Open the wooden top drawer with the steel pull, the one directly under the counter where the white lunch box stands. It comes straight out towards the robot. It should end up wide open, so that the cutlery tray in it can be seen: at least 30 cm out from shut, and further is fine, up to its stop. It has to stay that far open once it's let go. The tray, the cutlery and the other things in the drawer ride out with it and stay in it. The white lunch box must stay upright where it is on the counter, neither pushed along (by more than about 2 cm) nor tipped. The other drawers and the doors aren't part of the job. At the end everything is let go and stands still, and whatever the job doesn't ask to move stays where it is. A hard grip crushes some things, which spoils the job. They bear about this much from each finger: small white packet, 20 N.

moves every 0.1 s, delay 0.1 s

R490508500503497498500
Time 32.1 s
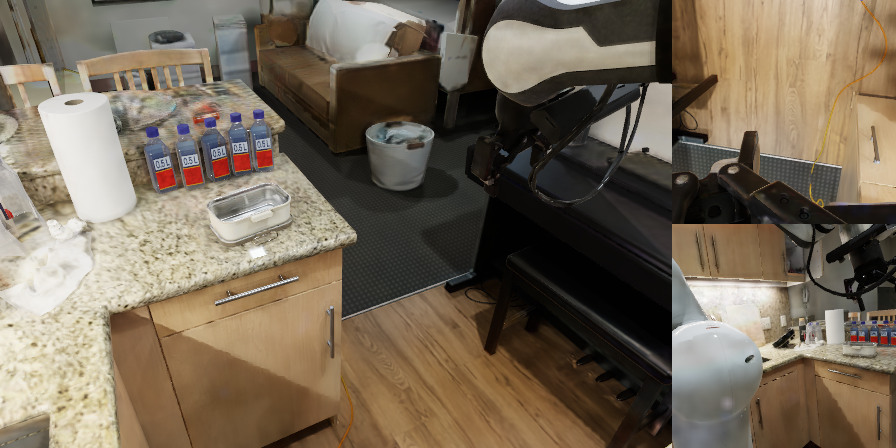C535 R569589405515597519414522454084e598517279

R481515499506493497500
R470523498509489494500
R465528496512487492500
R467527495512488492500
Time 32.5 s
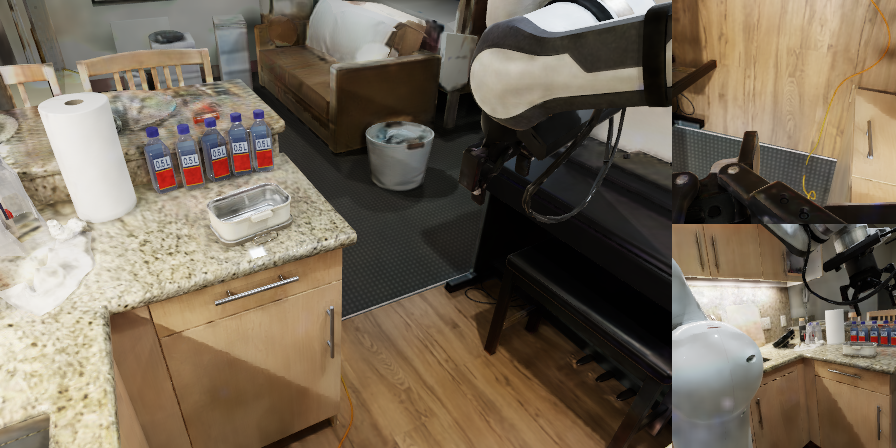C535 R561595406516595526419528448084e597517278

R467527494513488493500
R468526495513487493500
R470524495513488493500
R469524495513487493500
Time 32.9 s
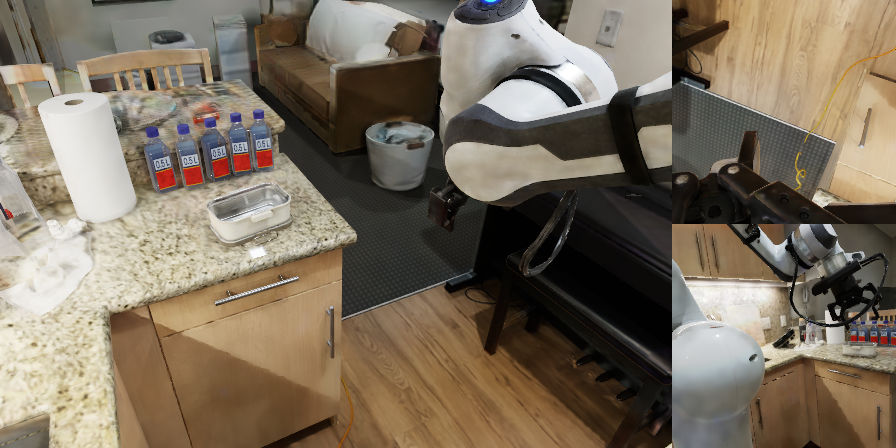C535 R550604405518590539429539442084e596518277

R467525496513487493500
R468524497512488493500
R467527499512488493500
R466528501513488493500
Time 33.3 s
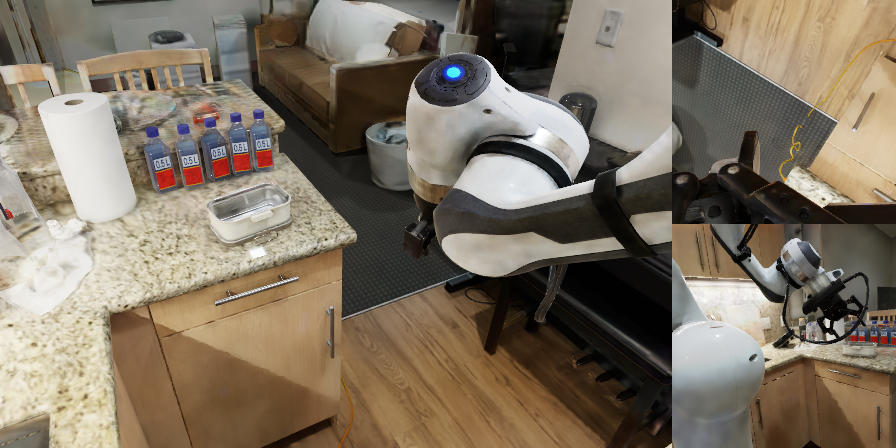C535 R540611403517583553440551438084e593517277

R468528503512488494500
R467530503511488494500
R465530504511488494500
R466529504511488494500
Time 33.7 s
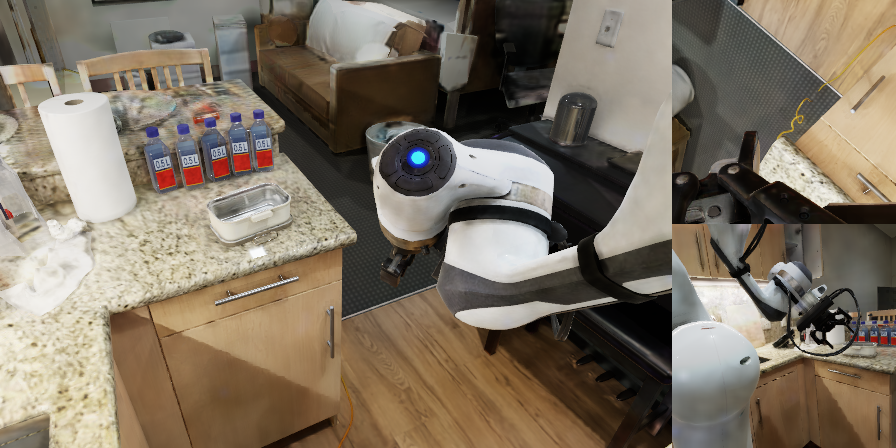C535 R530619402515574565453563439084e587517281

R463530504511488495500
R460530506511487495500
R460527507510488495500
R458528509510488495500
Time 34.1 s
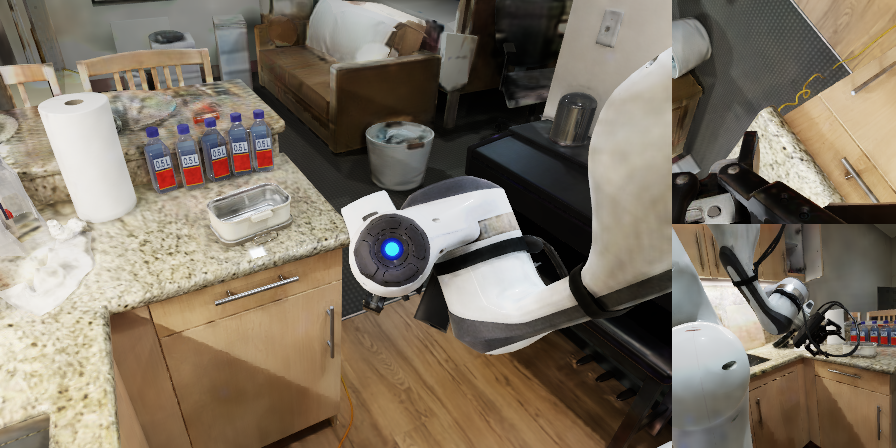C535 R521628401509565575466573441084e580517288

R457528511511488495500
R458527511511488495500
R456529511511488495500
R455530511511488495500
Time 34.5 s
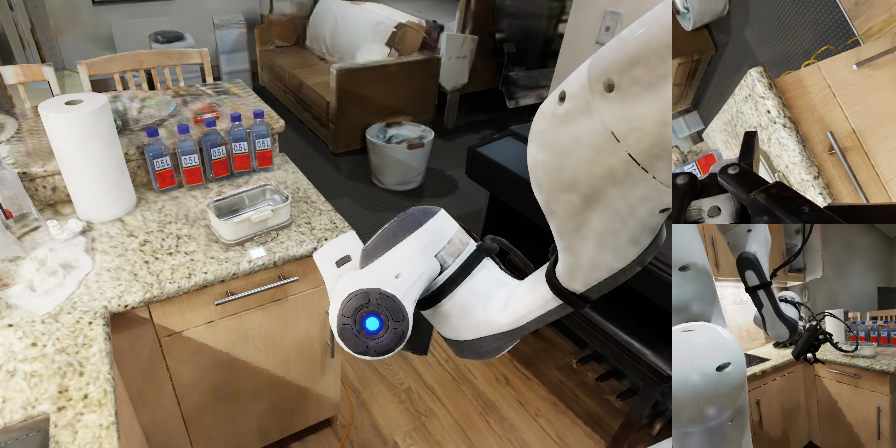C535 R511636401503556583479582446084e575517301

R456530510510488496500
R454532509510488496500
R453533509511487496500
R454532509511488496500
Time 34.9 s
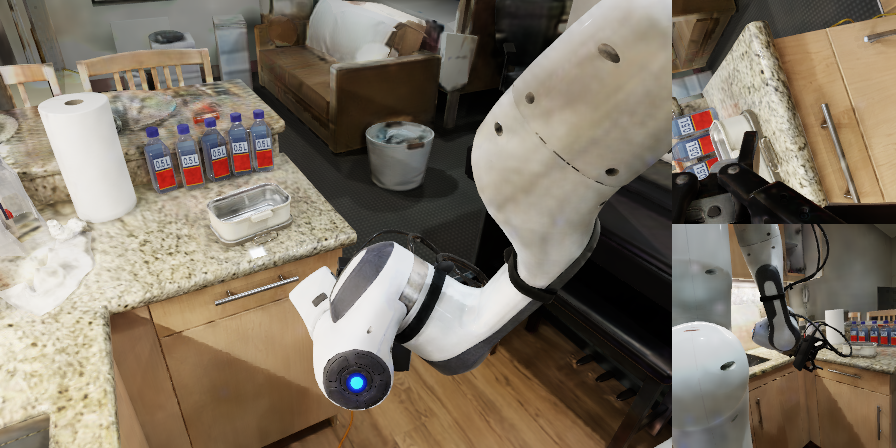C535 R500643403495546589491588454084e571521317

R454534509511488496500
R456534511510488495500
R459533512510489495500
R470526511507492496500
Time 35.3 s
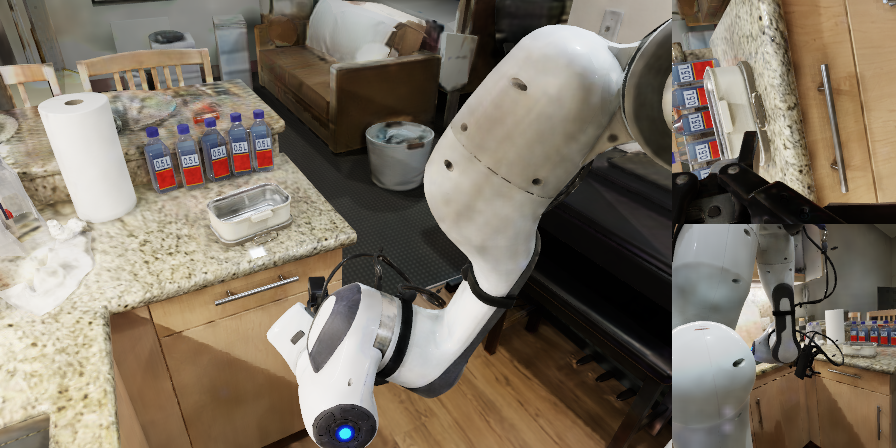C535 R488652403484536592501593463084e565528332

R474522512507493496500
R478516514507493496500
R479512514507494496500
R482511513506494496500
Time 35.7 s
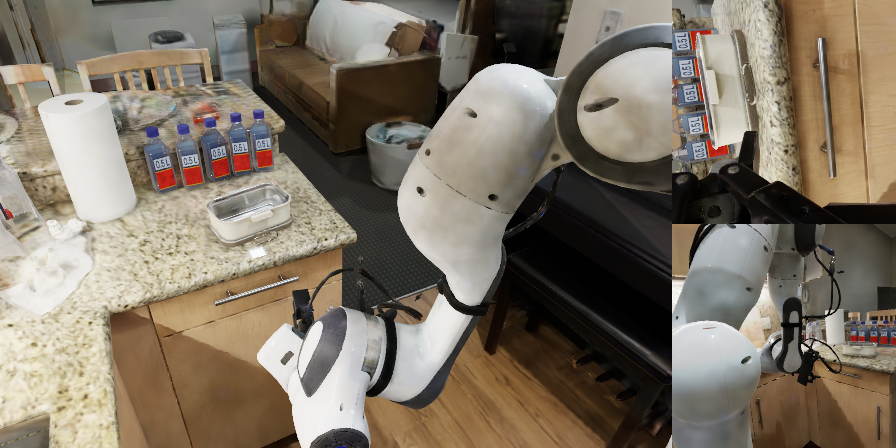C535 R483658406479532592505595468084e561535341

R484509511506495496500
R485508510505496496500
R487507509505496497500
R487506508505496497500
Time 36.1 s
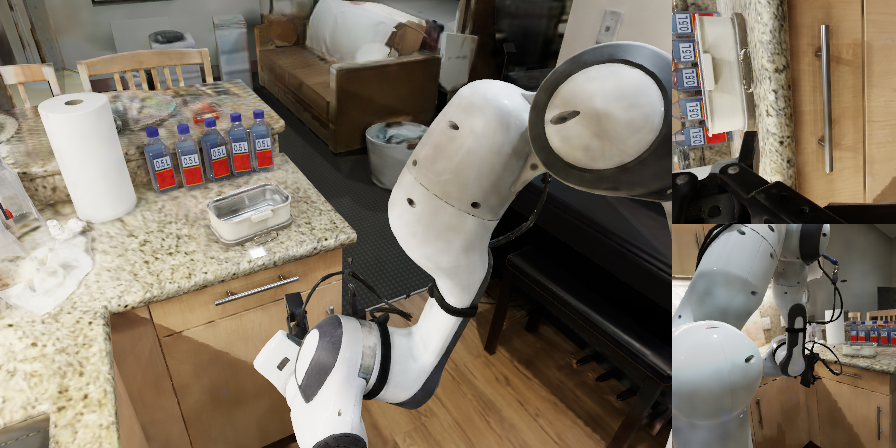C535 R480660407476530592508596471084e559539344

R487506508505496497500
R489505508505497497500
R491503506504498497500
R492501505503499498500
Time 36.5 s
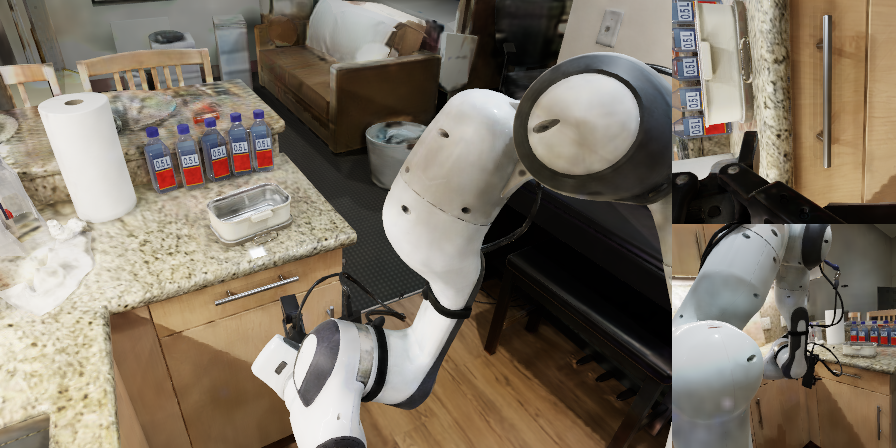C535 R478662408474528592510596474084e557541345

R494500504503499498500
R494499504503499498500
R495499504503499498500
R496500503
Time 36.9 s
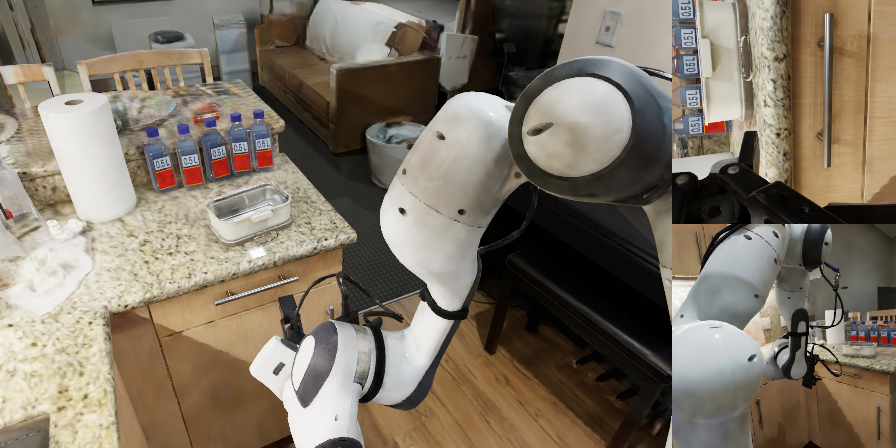C535 R477662409474527593511596475084e557542346

R497501502
R499501501
hold
hold
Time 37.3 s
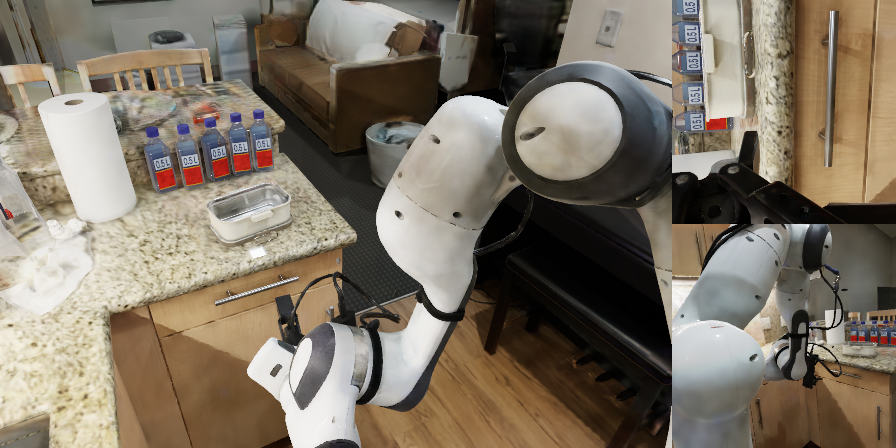C535 R476662409474526593512596476084e556543347

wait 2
R495505510500500500491
R489511520500500500491
R483519530500500500476
R480526536499500500484
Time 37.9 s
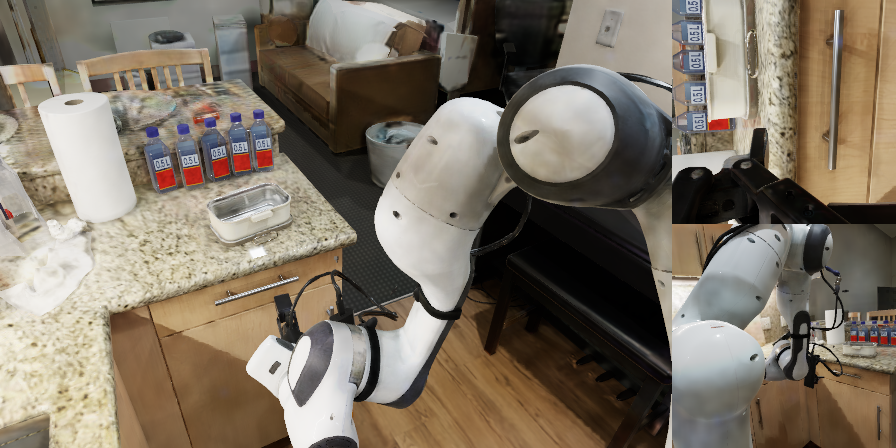C535 R474663413473524593512597478073e555545349

R478531537498500500486
R477533539497500500480
R475532540497500500485
R475530539497500500487
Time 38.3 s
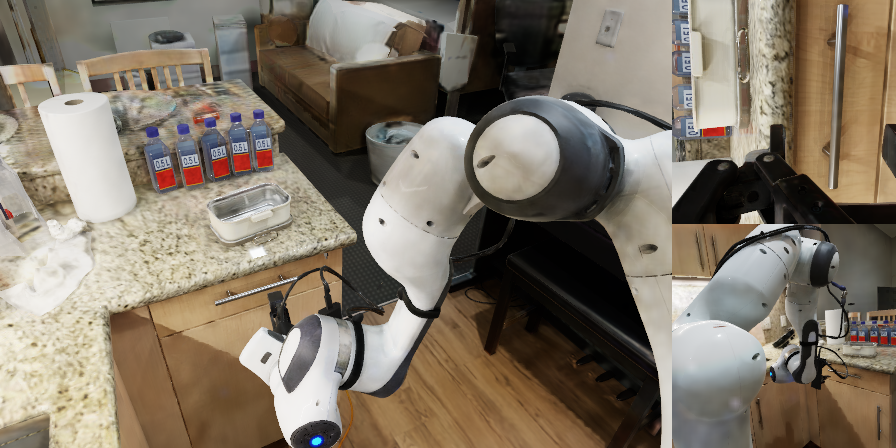C535 R469670424474523594511597479047e552554354

R475528540497499500494
R474528541497499500500
R475527542497499501500
R477525541497499501500e486535508
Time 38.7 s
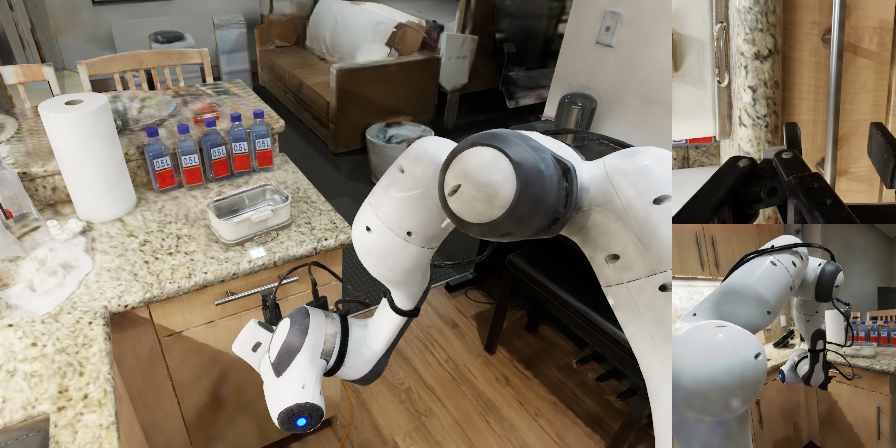C535 R464676436474523594512597479041e549564358

R479522538497499501500e486532506
R480518533497499501500
R481514527
R483512522
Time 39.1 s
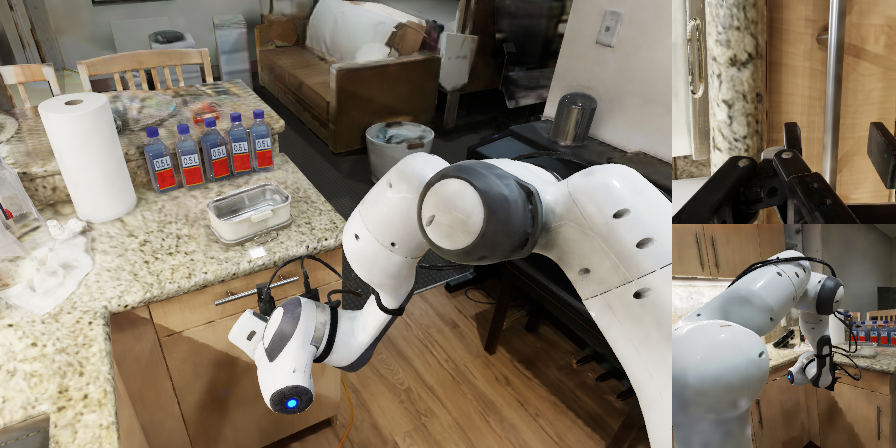C535 R460681446474524594512597479041e546572360

R487510516
R490509514e492512499
R491507512e491509497
R491506511
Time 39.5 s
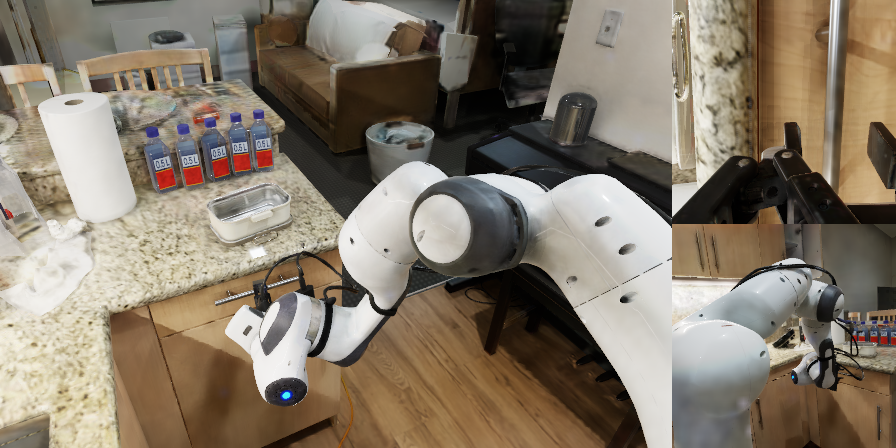C535 R458683450474524594513597479041e545576361

R491505510497500502500
R492505510496500502500
R494506511496501502500
R495506509496501502500
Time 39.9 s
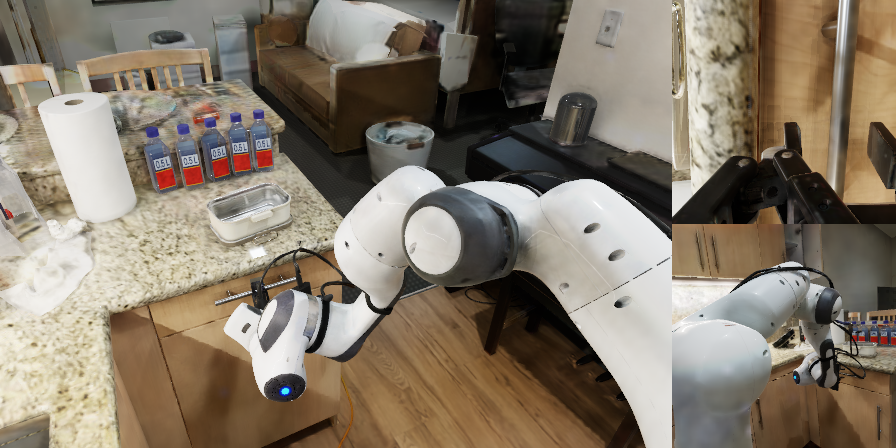C535 R456684453473523594513597480041e543578360

R496505506496501502500
R496505503496501501500e495503497
R496504501496500501500e495501497
R497503501496500501500
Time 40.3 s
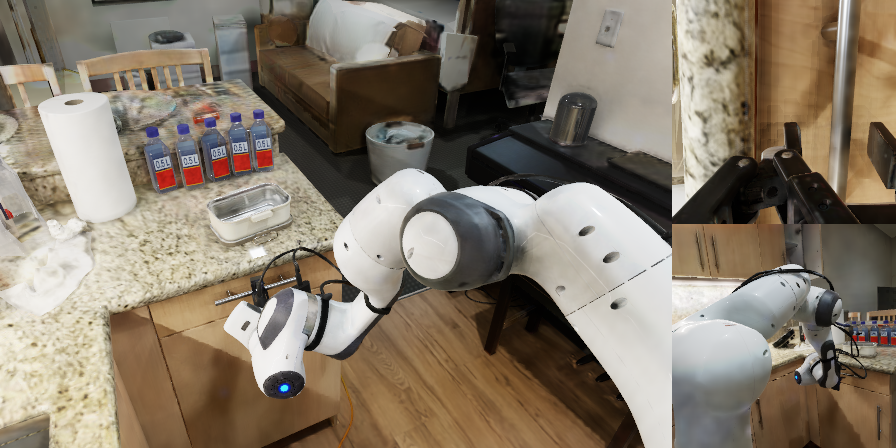C535 R456684454473523594513597480041e543579360

R498503501496501502500
R499501501497501502500
R500501501498501502500
hold
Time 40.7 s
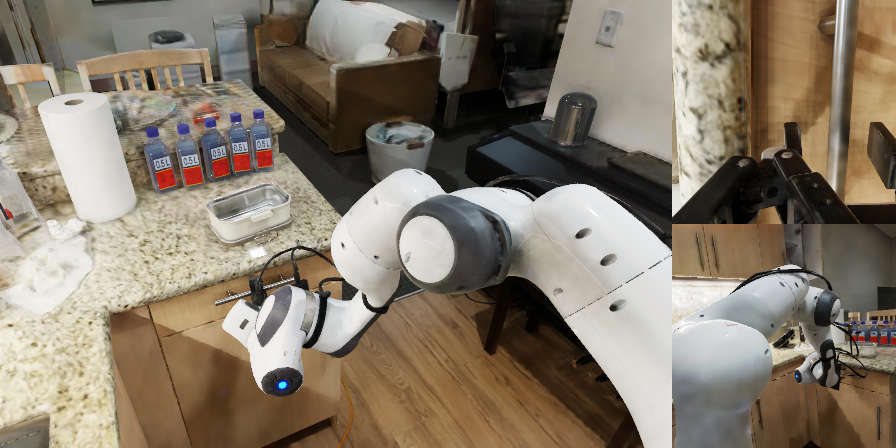C535 R455685454473525593513597477041e542579360

hold
hold
hold
hold
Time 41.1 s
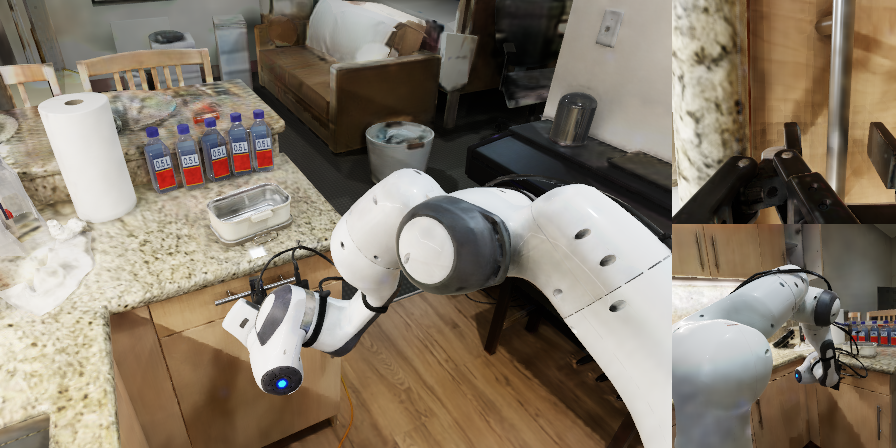C535 R455685454473526593511597477041e542579360

hold
R500500499500500500460
R500500499500500500460
R501500499500500500462
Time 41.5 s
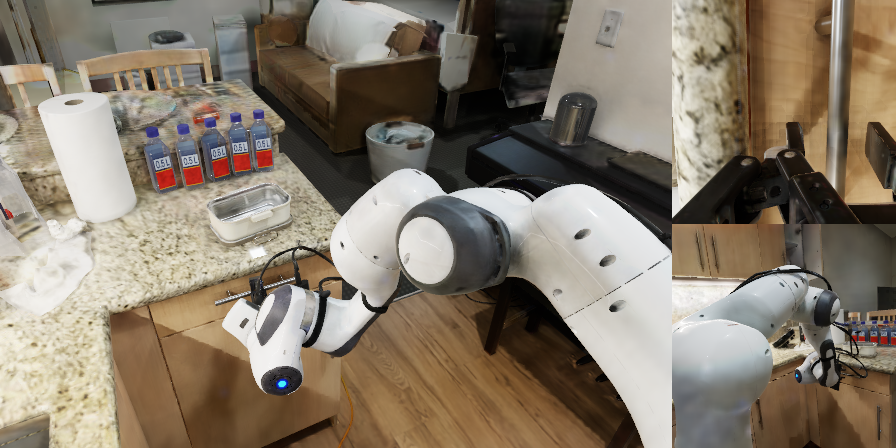C535 R455685454473526593511597477029e542579359

R501500500500500500472
R501500500500500500481
R501498499500500500488
R501498499500500500488
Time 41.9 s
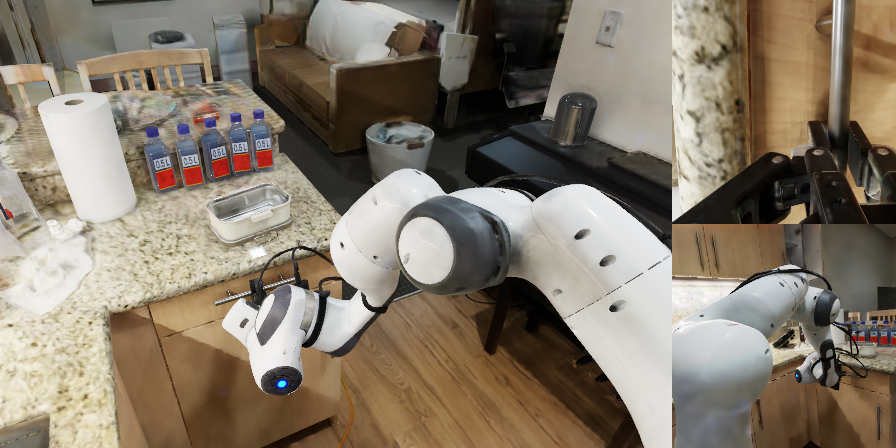C535 R455685454473526593511597477013e542578359

R501498499500500500487
R501498499
R501498499
R501498499
R501498499
R506498489
R510498479
R517498465
R523498452
R527498441
R526498445e498462484
R527498443e498463482
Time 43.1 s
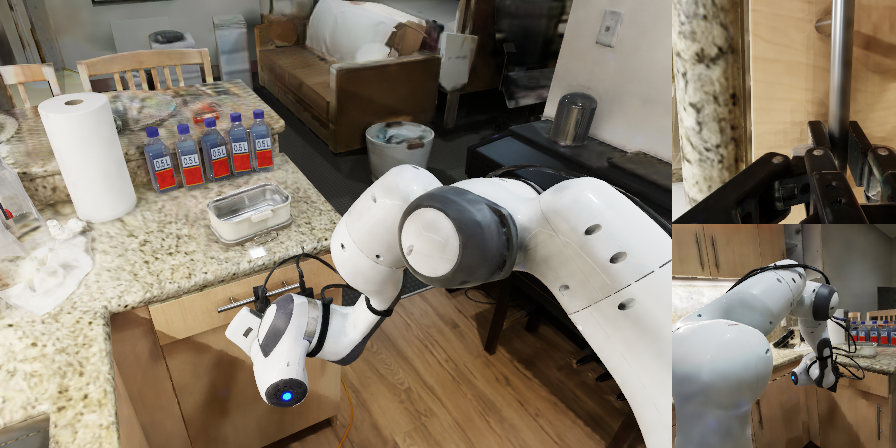C535 R459685446473525593510597477013e542573357

R527498442
R527498441
R523498451
R522498453
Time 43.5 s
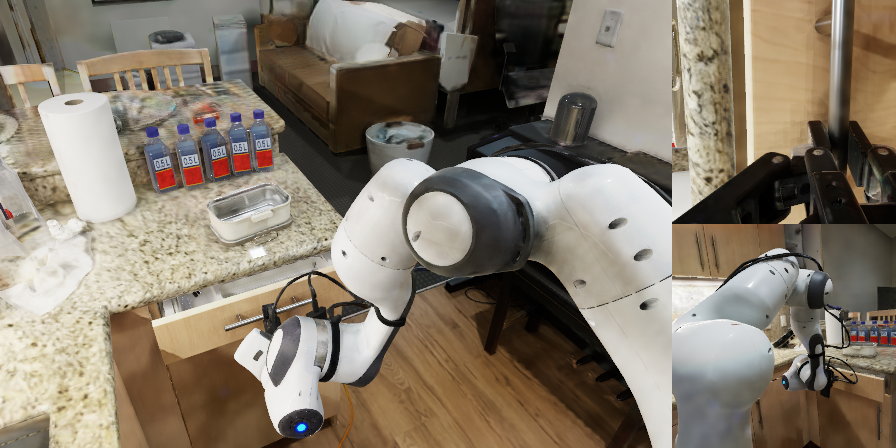C535 R466685432474525593511597477013e541566354

R522498453
R524498450
R521498455
R523498452
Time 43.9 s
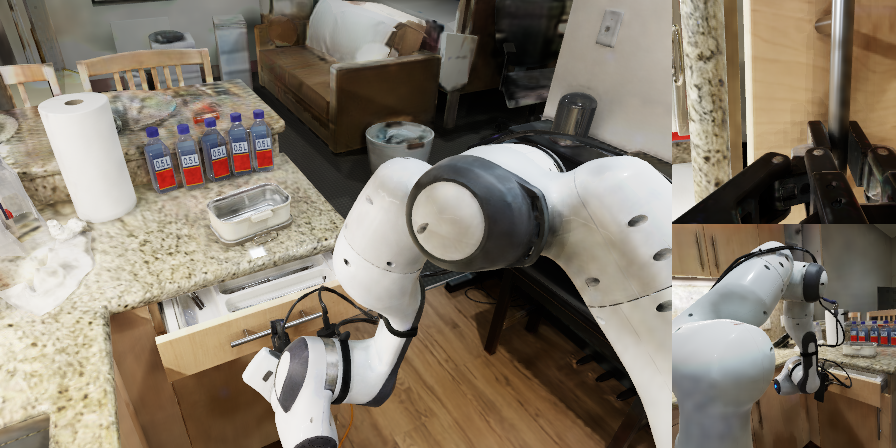C535 R471685422473525593511597477013e541561350

R524498450
R525497447
R522497454
R523497452
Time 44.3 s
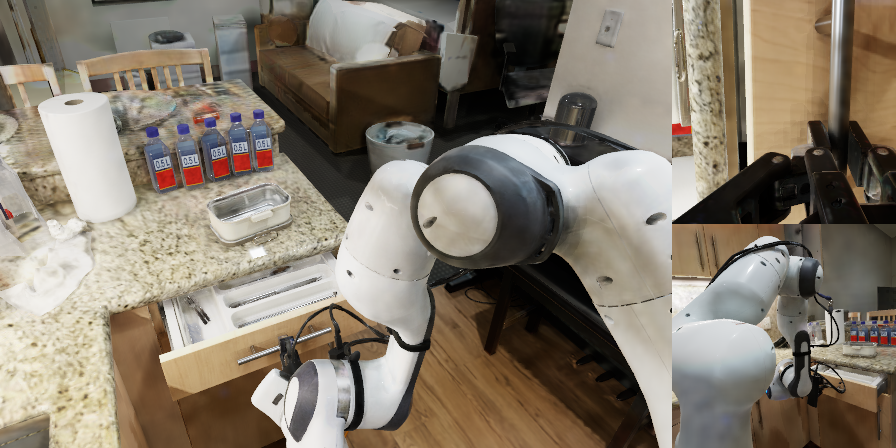C535 R476685411473525593511597477013e540558347

R523497451
R525497448
R522497455
R522497453e495488484
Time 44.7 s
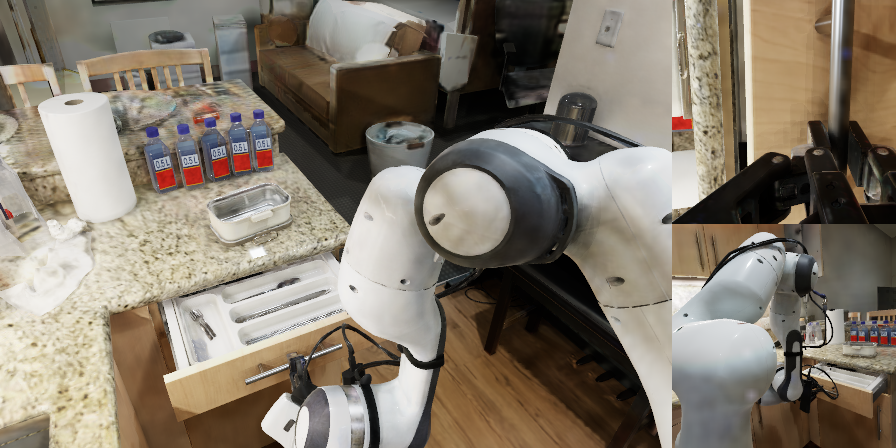C535 R482685399473525593511597477013e539555344

R523497452e494489484
R523497452
R521497456
R520497460
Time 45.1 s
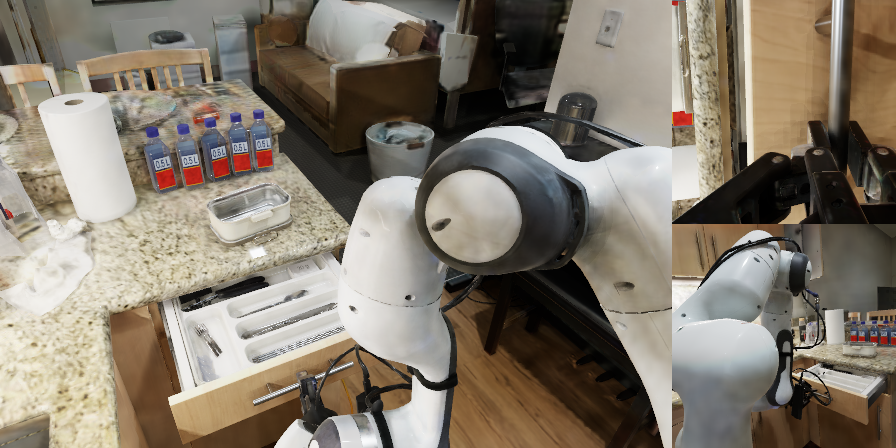C535 R487685388473525593511597477013e538553340

R517497465
R515497471
R513497475
R511497478
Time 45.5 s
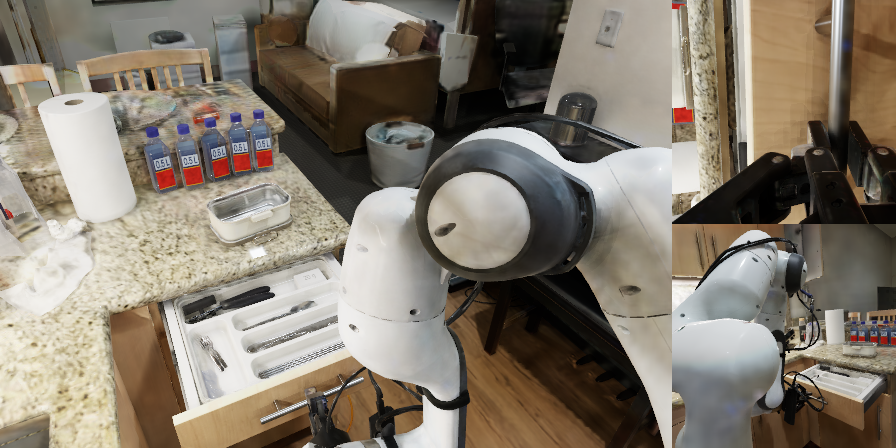C535 R491685381473525593511597477013e536552338

R510497481
R510497482
R510497482
R510497482
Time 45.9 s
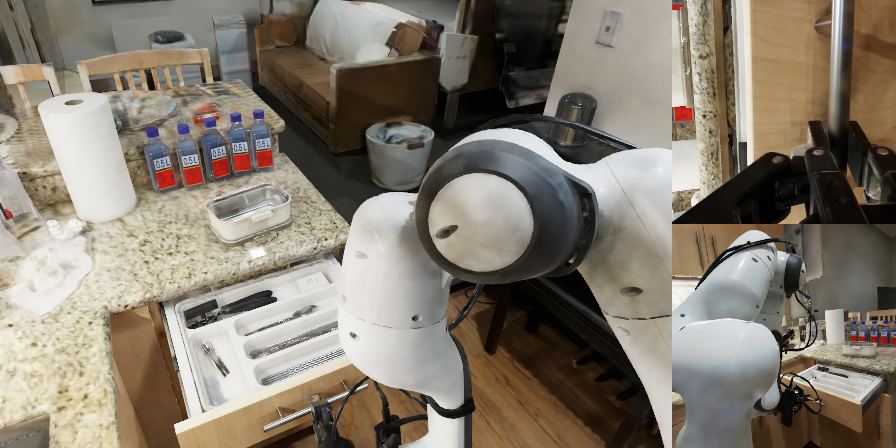C535 R492685378473526593511597477013e536552337

R509497483
R508497486
R507497488
R506497491
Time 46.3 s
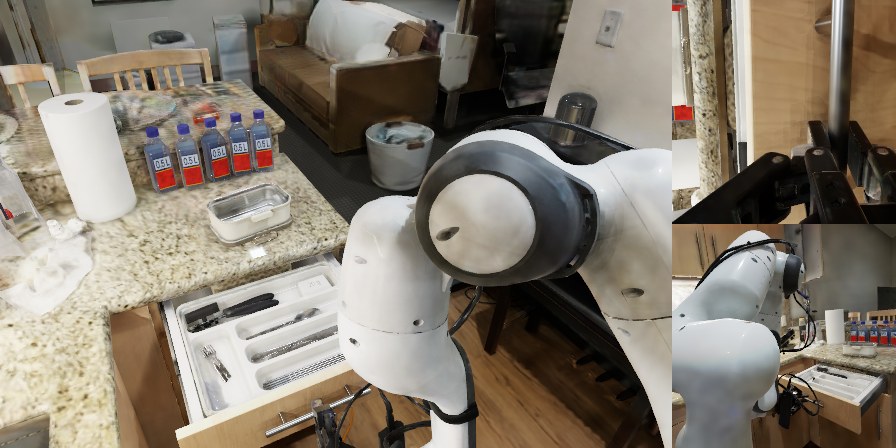C535 R493685376473526593511597476013e535552337

R505497492
R505497492
R505497492
R505497492
R504497494
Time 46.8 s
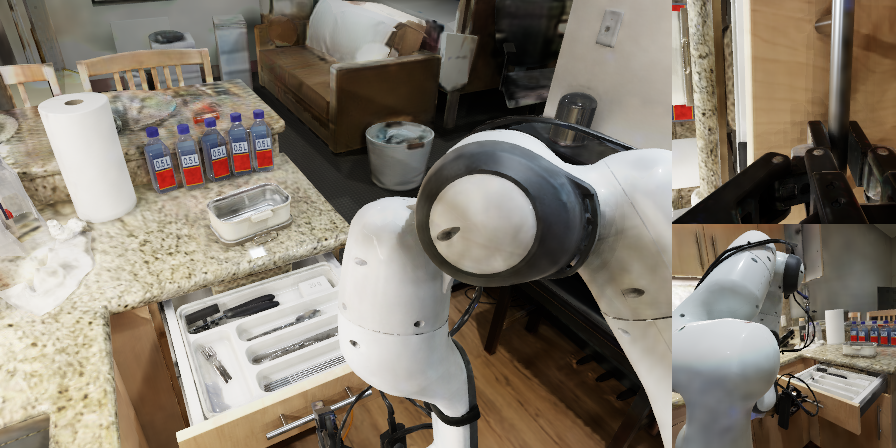C535 R494685375473526593511597476013e535552337

R503497498
R501497501
R500497504
R499497505
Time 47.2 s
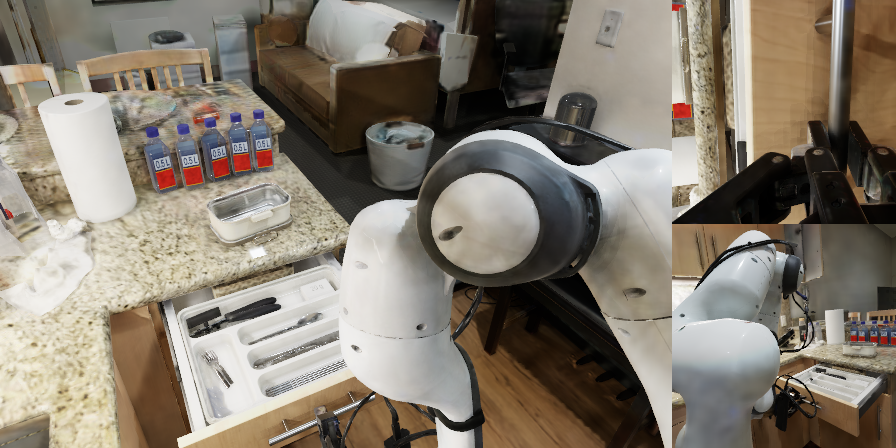C535 R495685373473526593511596476013e535552336

R499497505
R499497505501501500540
R499497505501501500540
R499497504501501500540
R496498502500500500540
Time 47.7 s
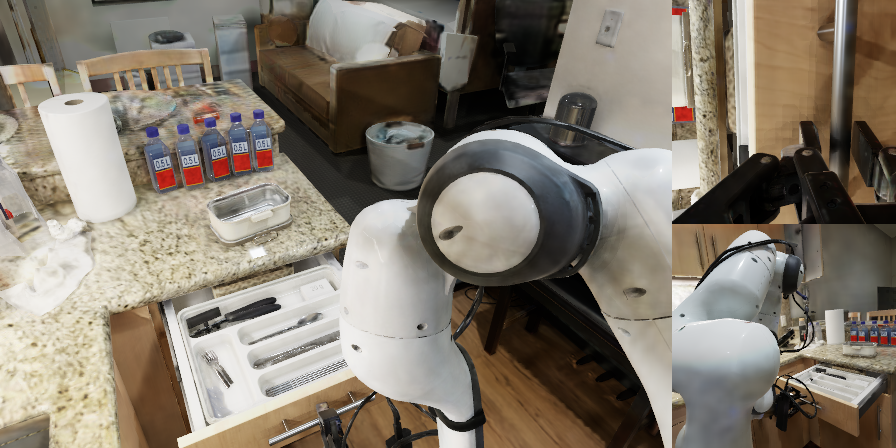C535 R496685374474525593511597477032e535552336

R497494489500499500540
R500491477500499500540
R504478464500499500534
R507466457500499500525
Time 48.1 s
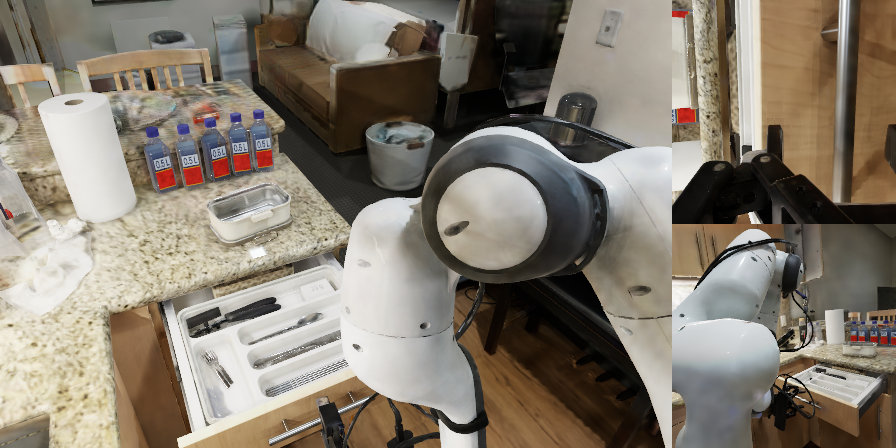C535 R497683369475526593511597476069e536549335

R505458464500498500516
R503454475501498500506
R501465488
R499479495
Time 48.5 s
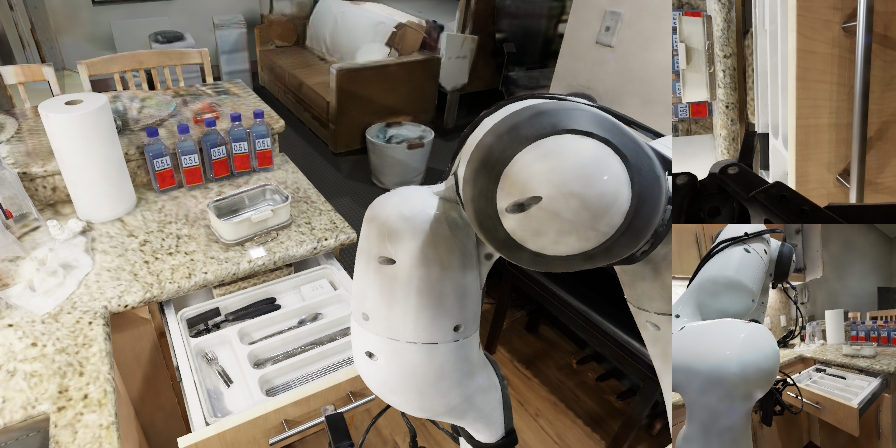C535 R499671360475524594510597478085e539542329

R498493498
R497501499497499499500
R496505498497499499500
R496506498497499499500
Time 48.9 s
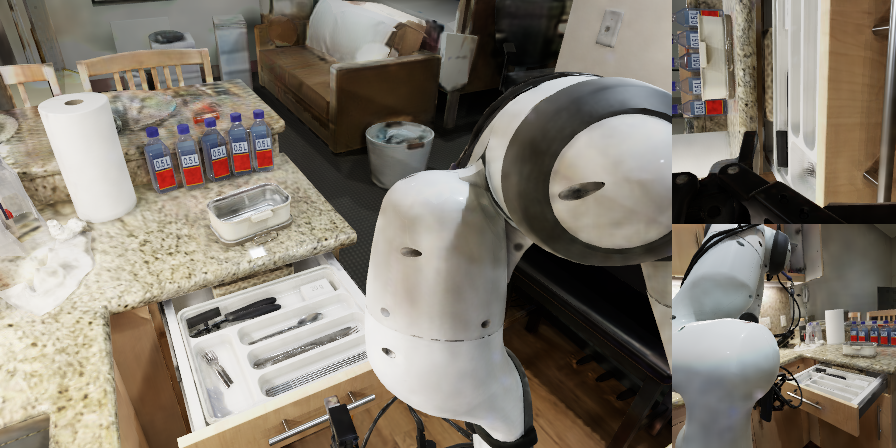C535 R500668360474523594510597479085e542538326

R495504499
R495503500
R496501501
R496501501
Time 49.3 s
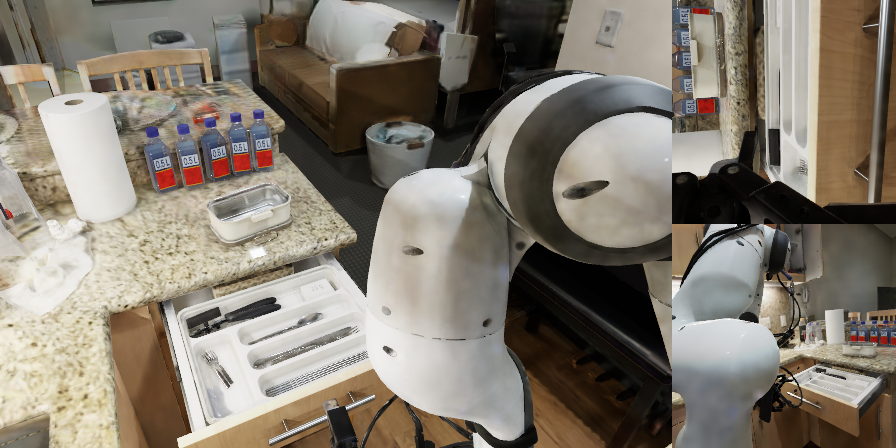C535 R499669359474525593511597477085e542538326

R497501501
R498501501
hold
hold
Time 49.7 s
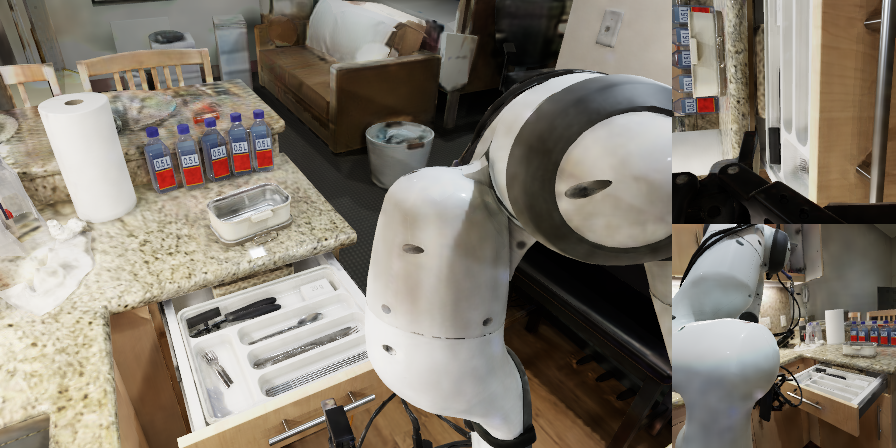C535 R499669360474525593511597477085e542538326

hold
hold
hold
hold
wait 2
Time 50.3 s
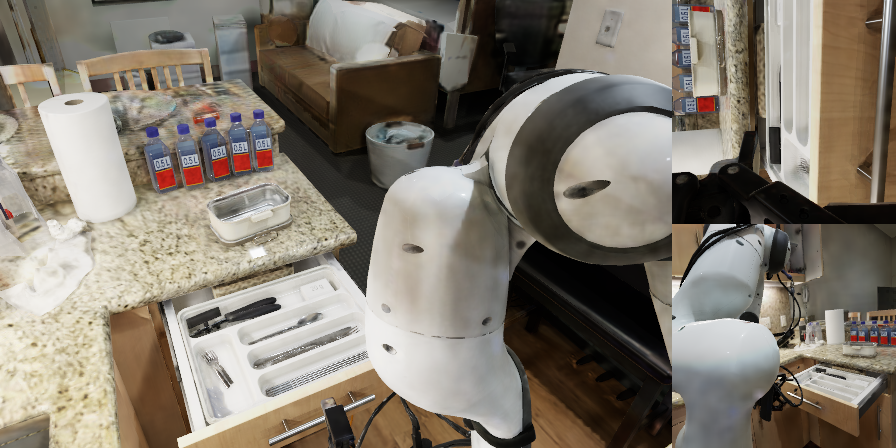C535 R498669360473525593511597477085e542538326

hold
hold
hold
hold
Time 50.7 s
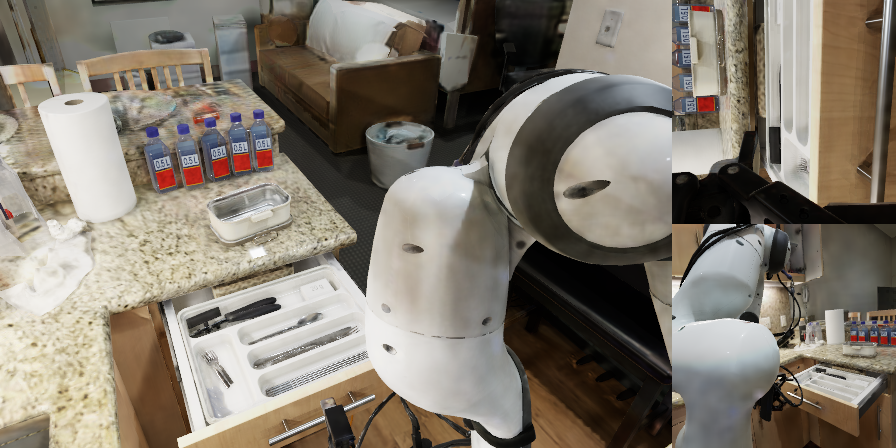C535 R498669360473525593511597477085e542538326

hold
hold
hold
hold
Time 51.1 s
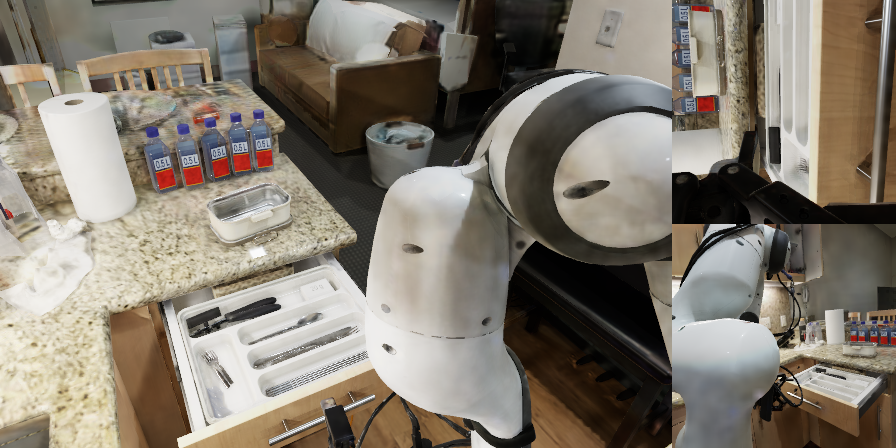C535 R498669360473525593511597477085e542538326

hold
hold
hold
hold
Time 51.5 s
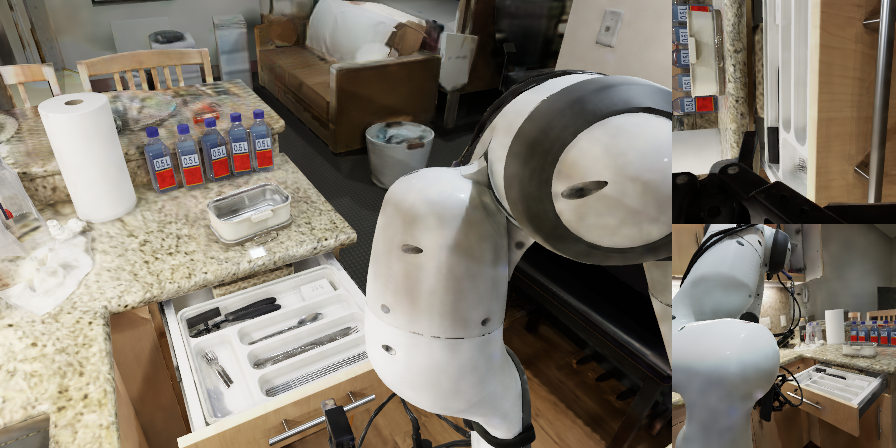C535 R498669360473526593511597477085e542538326

done
